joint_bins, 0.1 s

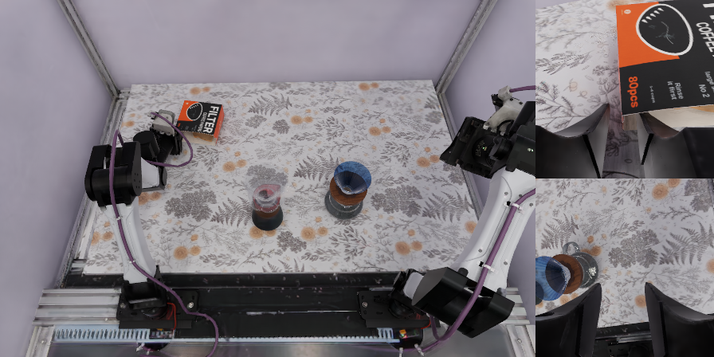R joints -33 69 84 -66 -22 -4, 259 -394 288, 70 0 -71, -24 -94 -24, 47. L joints 7 128 55 60 17 8, 536 325 30, 96 -19 -21, -21 -98 -7, 28. Camera -181 9 953, 51 2 -86, 0 -100 -2

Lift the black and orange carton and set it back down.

128 128 128 128 128 128 134 128 128 128 128 128 128 82
